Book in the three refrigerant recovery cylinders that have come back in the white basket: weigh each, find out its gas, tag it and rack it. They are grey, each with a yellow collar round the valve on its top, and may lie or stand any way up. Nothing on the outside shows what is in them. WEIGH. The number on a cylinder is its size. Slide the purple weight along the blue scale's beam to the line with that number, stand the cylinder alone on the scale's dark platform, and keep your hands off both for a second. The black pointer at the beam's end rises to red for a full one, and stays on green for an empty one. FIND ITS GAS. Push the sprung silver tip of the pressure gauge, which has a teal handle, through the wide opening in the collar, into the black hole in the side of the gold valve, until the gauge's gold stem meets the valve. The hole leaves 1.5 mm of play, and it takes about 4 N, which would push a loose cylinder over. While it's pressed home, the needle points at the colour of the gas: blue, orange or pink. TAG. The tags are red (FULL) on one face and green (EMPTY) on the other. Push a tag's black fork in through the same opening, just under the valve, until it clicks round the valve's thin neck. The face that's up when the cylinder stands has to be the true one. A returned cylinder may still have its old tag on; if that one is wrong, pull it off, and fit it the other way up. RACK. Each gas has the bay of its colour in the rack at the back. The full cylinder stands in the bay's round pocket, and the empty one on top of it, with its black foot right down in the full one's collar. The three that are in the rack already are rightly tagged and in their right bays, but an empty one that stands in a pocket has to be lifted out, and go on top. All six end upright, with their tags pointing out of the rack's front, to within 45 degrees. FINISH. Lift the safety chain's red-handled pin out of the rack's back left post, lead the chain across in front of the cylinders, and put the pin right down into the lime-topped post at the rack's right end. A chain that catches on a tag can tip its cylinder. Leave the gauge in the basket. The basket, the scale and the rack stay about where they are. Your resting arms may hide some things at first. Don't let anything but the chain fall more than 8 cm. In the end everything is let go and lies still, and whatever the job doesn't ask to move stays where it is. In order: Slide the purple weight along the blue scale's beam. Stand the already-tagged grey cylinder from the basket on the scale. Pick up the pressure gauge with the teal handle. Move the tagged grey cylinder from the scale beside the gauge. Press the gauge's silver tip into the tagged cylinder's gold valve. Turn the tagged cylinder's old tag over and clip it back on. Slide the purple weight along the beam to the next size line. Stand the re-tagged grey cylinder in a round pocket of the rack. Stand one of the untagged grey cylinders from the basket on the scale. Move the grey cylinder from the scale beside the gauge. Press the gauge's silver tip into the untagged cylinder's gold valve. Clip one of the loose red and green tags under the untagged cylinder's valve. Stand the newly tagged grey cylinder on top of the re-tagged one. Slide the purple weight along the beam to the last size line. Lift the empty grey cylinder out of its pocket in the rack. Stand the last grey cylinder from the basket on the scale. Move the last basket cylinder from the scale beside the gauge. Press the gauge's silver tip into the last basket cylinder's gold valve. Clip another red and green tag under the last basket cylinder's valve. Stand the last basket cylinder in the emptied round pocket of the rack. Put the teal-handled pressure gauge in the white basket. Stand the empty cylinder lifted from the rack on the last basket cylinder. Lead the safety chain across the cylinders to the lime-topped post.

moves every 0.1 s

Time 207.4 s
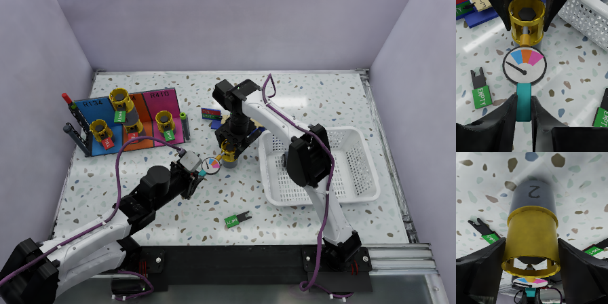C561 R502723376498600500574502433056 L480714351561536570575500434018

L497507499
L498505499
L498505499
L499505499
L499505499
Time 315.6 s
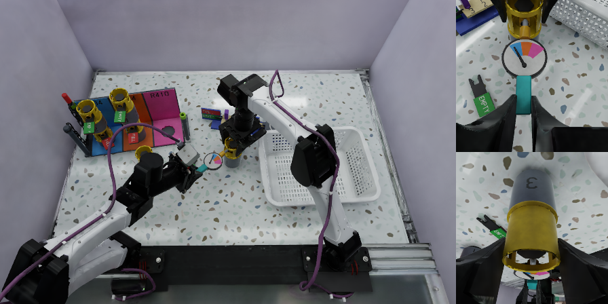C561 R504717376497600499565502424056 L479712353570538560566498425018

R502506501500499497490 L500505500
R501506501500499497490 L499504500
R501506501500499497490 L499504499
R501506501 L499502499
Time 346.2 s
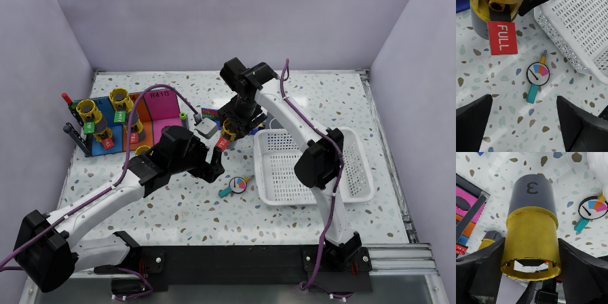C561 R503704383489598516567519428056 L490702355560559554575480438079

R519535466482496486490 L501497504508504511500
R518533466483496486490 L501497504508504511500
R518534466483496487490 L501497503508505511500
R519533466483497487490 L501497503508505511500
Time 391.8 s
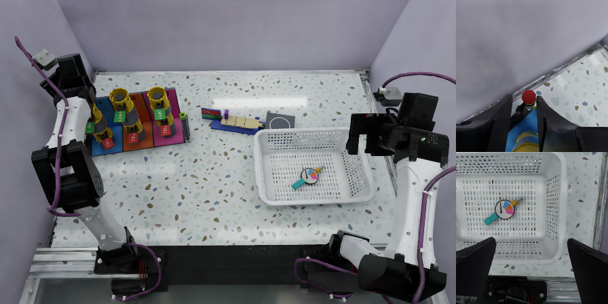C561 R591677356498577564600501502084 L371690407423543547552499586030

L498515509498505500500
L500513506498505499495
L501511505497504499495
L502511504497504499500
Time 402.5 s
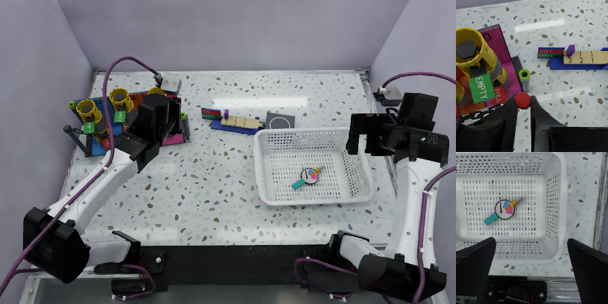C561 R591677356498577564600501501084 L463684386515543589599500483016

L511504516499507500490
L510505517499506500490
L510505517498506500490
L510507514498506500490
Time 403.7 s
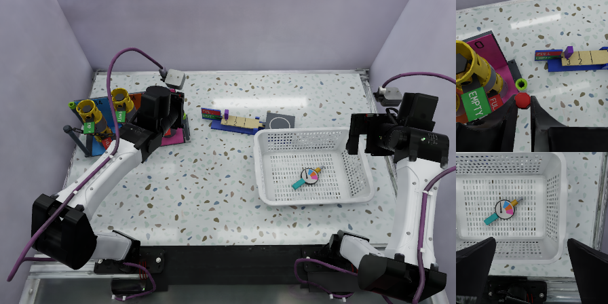C561 R591677356498577564600501501084 L465686391520546587597501478016

L502495501
L501496501
hold
hold
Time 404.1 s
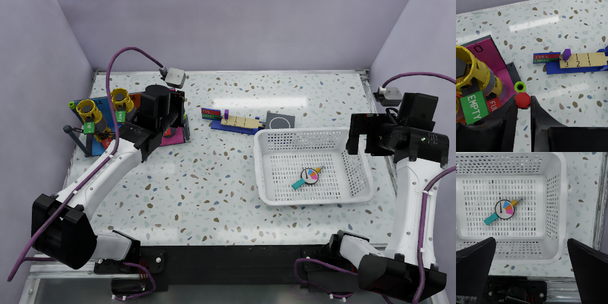C561 R591677356498577564600501501084 L465685392521544587597500477016

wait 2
L499500504
L499500509500498500490
L499500509
L499502511
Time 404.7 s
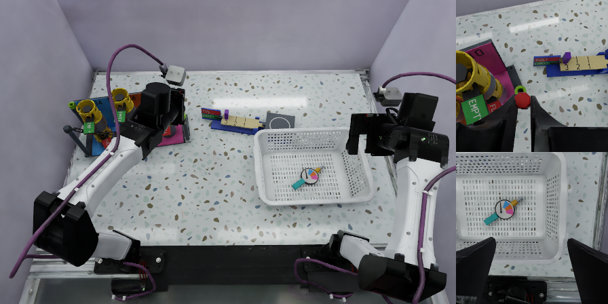C561 R591677356498577564600501501084 L465684393520544587597500477016

L498503510
L498502512499498500490
L499501512
L499502511
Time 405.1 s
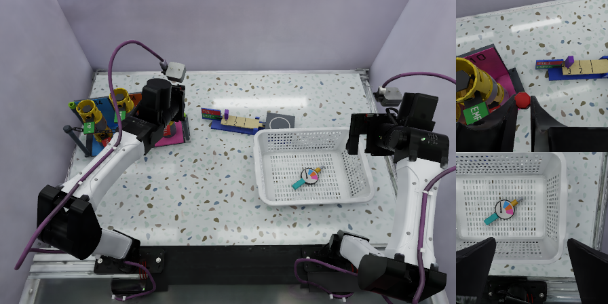C561 R591677356498577564600501501084 L465684397519544588598500479016

L499503510499498500490
L499503508
L500502505
L500502503
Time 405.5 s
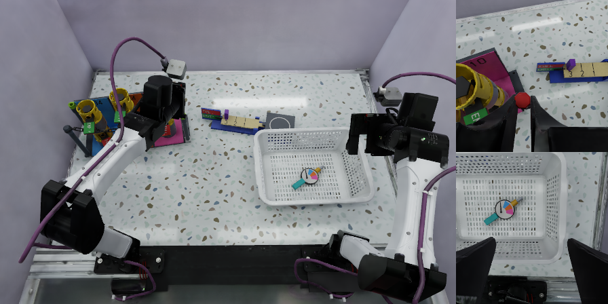C561 R591677356498577564600501501084 L465685399518545587598501479016

L499501501
L499501501
L499501501
L499502501
L499502501
L499502501
hold
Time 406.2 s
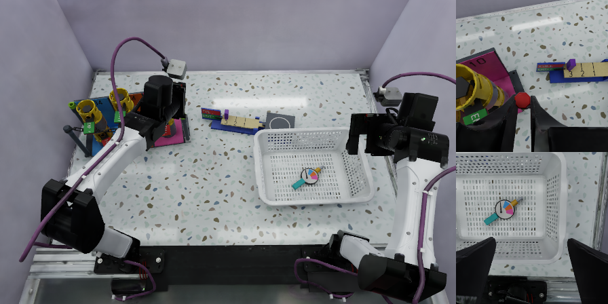C561 R591677356499577564600501501084 L465685399518545587598501479016

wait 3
L498501500
L497503500499499500490
L498505500
L499508500498500501490
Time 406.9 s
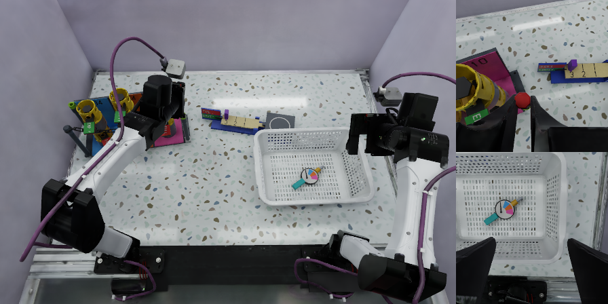C561 R591677356499577564600501501084 L465685399518545587598500480016

L500510500
L500512500497500501490
L500513500497500501490
L500514500496500501490
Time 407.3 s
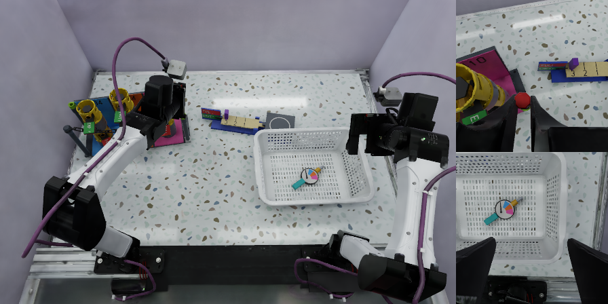C561 R591677356499577564600501501084 L465687400517547587598501480016

L501515500496500501490
L500512500497500501490
L500509499
L500509499
L500509499
L500509499
L500509499
L500509499
L500509499
L500508499
L500508499
L500508499
L500508499
L500508499
L500508499
L500506498
L500504497
L499502495499500500490
L499500494
L499504495
L499507495498500501490
L500507495
L500510496
L500513497497500501490
L499514497496500501490
L499513497497500501490
L500513497497500501490
L500513496497500501490
L500513496497500501490
L500513497497500501490
L500513497497500501490
L499513497497500501490
L499512497497500501490
L499512497497500501490
L500512497497500501490
L500512497497500501490
L500512497497500501490
L500512497497500501490
L499512497497500501490
L499512497497500501490
L499512497497500501490
L500512497497500501490
L501515495496501502490
L502517493496501502490
L502518493496501502490
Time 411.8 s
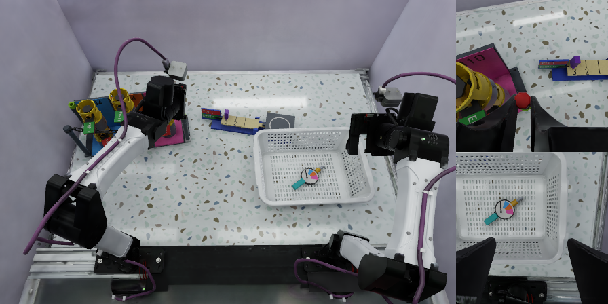C561 R591677356499577564600501501084 L465690400517549586598501480016

L500520495495501502490
L500516496496501502490
L500507496497501501490
L500509496497500502490
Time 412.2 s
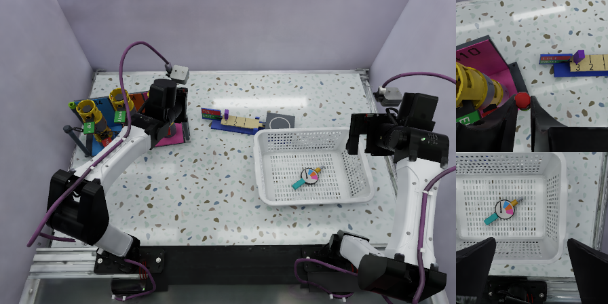C561 R591677356499577564600501501084 L465694400516551584598501480016

L500509496497500502490
L500509496497500502490
L500509496497501501490
L500509496497501501490
L500509496497501501490
L500509496497500502490
L500509496497500502490
L500509496497500502490
L500509496497501501490
L500509496497501501490
L500509496497501501490
L500509496497500502490
L500509496497500502490
L500506498497500502514
L501504499497501501509
L501504499497501501524
L501499497498501501514
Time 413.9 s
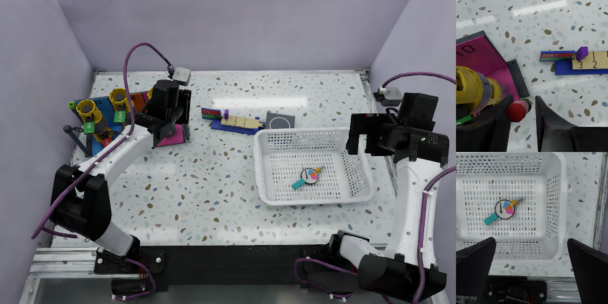C561 R591677356499577564600501501084 L465698401516554583598502480033

L500490496500500500511
L499490495
L499490495
L499490495
L499490495
L499482491
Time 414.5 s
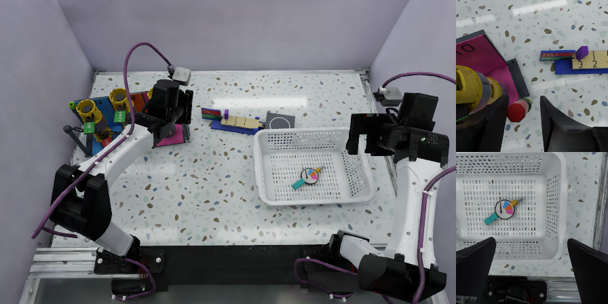C561 R591677356499577564600501501084 L465698401515555582598502480039

L498474487
L497466483
L497463482
L492468477498499500500
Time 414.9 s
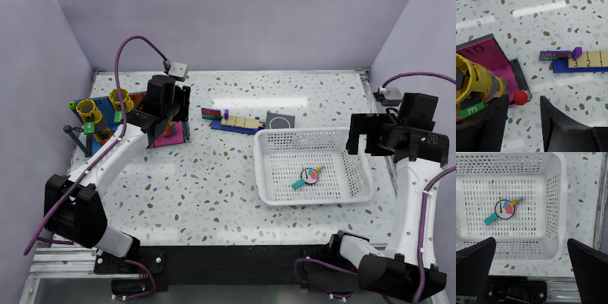C561 R591677356499577564600501501084 L464690398516554583598501480039

L485476473495497501500
L476485467492495502510
L468491463491495502510
L467494466492495502508
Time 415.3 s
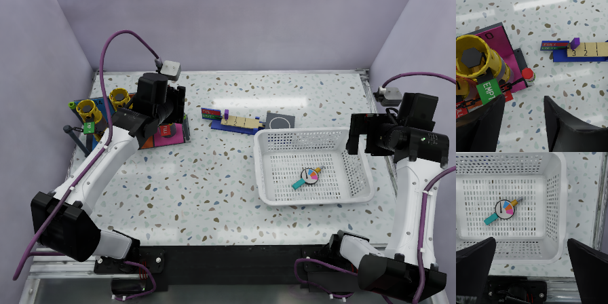C561 R591677356499577564600501501084 L461683390515557581598501482048

L463495468493495501511
L463498468492495501510
L462501466492496501508
L462503464491497501511
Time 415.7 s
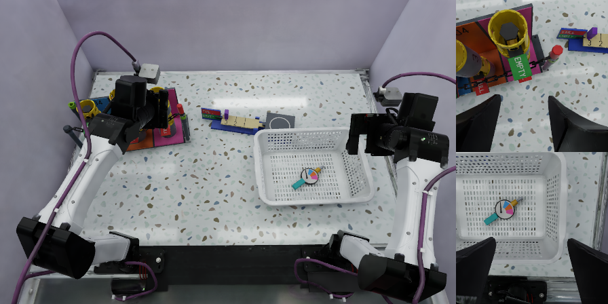C561 R591677356499577564600501501084 L448678381508560579600500490060

L462505464491499501511
L463508463491500502508
L464510464490501502511
L466512463490502502510
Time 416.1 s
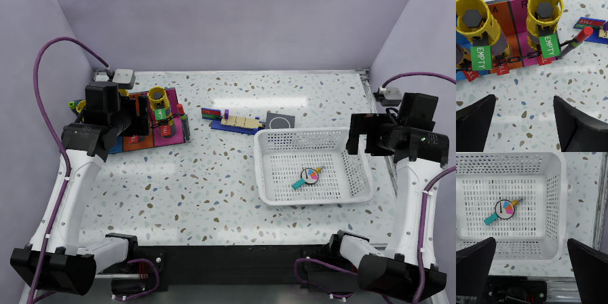C561 R591677356499577564600501501084 L436675373504562578600499496071

L466514463489502502508
L469514465489502502507
L474513469489503501507
L480512474490504501505
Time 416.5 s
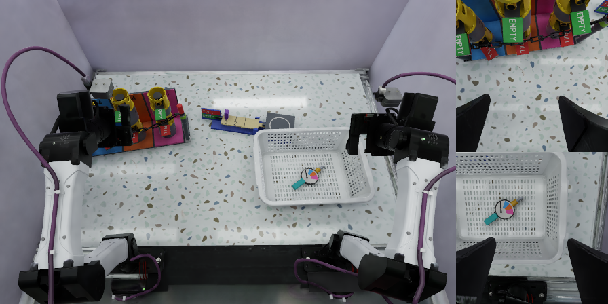C561 R591677356499577564600501501084 L423677363499569573600500502084

L485509478492505500500
L492505484495505500500
L494502487496504500500
L496500489496504500500
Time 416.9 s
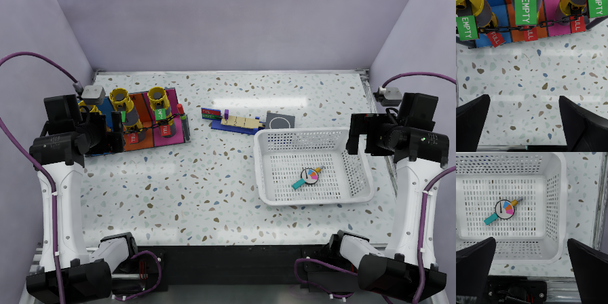C561 R591677356499577564600501501084 L419678359499572569600500502084

L494500490496503500500
L494501491495502500500
L495504492495502500500
L495505492494502500500
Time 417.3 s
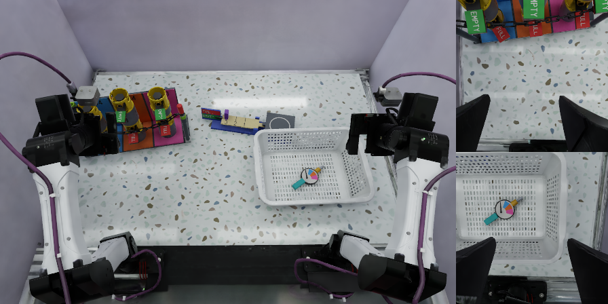C561 R591677356499577564600501501084 L416676356497573568600501503084

L495506493494502500500
L497506495495502499500
L499507497496503499500
L501506499497503499500
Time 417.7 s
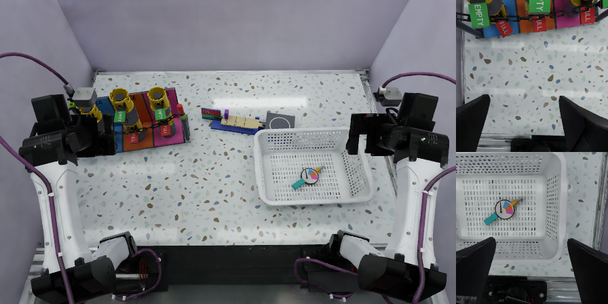C561 R591677356499577564600501501084 L415676355496575566600501504084

L501506500497503499500
L502506500497503499500
L502506500497503499500
L501505500498503499500
L501503500
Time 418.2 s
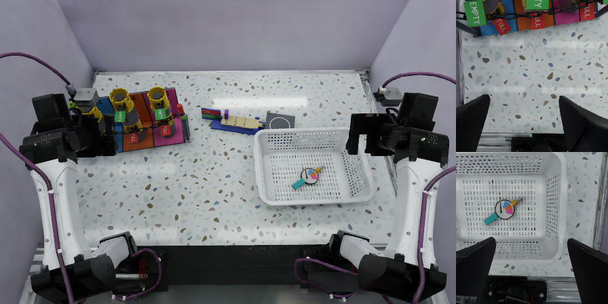C561 R591677356499577564600501501084 L415678355498576564600500502084

hold
hold
hold
hold
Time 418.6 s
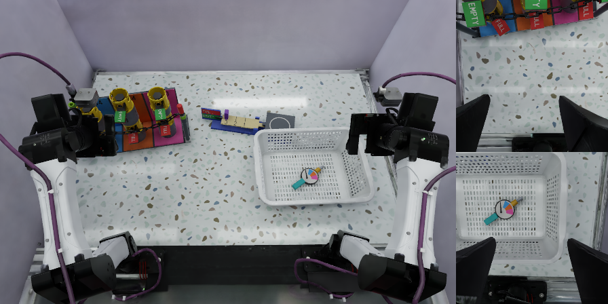C561 R591677356499577564600501501084 L415678355499576565600500501084

hold
hold
hold
hold
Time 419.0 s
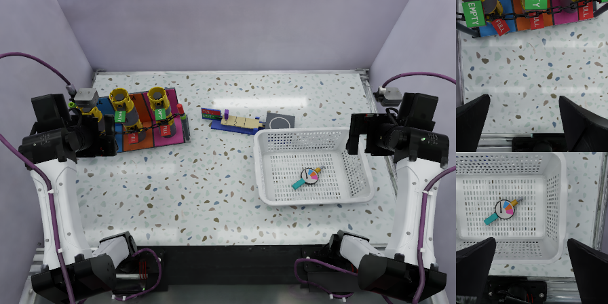C561 R591677356499577564600501501084 L415678355499576565600500501084

hold
hold
hold
hold
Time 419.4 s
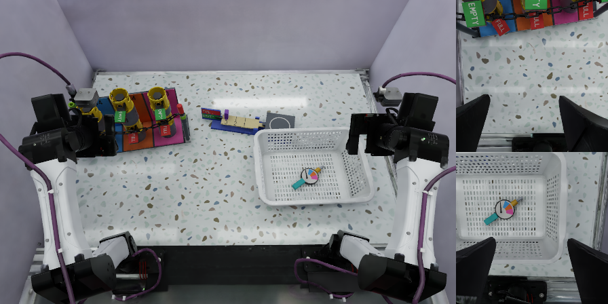C561 R591677356499577564600501501084 L415678355499576565600500501084

hold
hold
hold
hold
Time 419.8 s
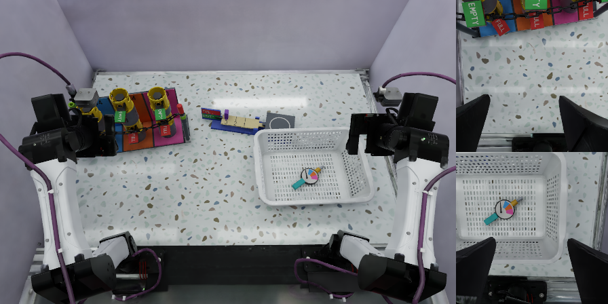C561 R591677356499577564600501501084 L415678355499576565600500501084

done
